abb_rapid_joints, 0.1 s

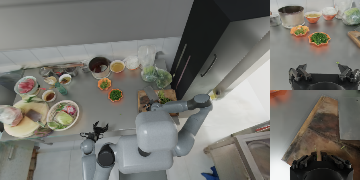R joints 29 45 -95 116 122 -15 46, 439 -107 68, 38 15 -91, 42 -91 2, 13. L joints 117 -69 -71 -137 -25 33 31, 296 321 191, 78 -23 -57, -28 -96 1, 89. Camera -88 39 1430, 48 -2 -87, -9 -100 -2
T_ROB_R: MoveAbsJ [28.5,44.8,-95.1,115.6,121.5,-15.5,46.0], vmax, fine, tool0;
T_ROB_R: g_MoveTo 13.5;
T_ROB_L: MoveAbsJ [117.0,-68.8,-71.1,-137.1,-24.7,33.2,30.9], vmax, fine, tool0;
T_ROB_L: g_MoveTo 89.4;

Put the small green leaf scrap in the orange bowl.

T_ROB_R: MoveAbsJ [27.4,44.3,-95.7,115.6,119.5,-13.9,44.9], vmax, fine, tool0;
T_ROB_R: g_MoveTo 14.2;
